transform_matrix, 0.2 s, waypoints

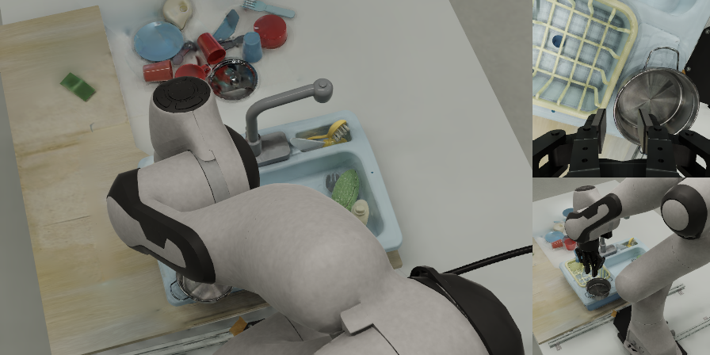R 260 84 182, -11 6 -99, -93 -36 8, 28. Camera -243 109 1294, 45 -12 -88, -26 -96 0
matrix: 0.353 -0.929 -0.108 0.260 -0.931 -0.361 0.056 0.084 -0.091 0.081 -0.993 0.182; gripper: 0.028

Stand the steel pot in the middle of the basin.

matrix: 0.335 -0.934 -0.124 0.259 -0.937 -0.344 0.065 0.095 -0.103 0.095 -0.990 0.178
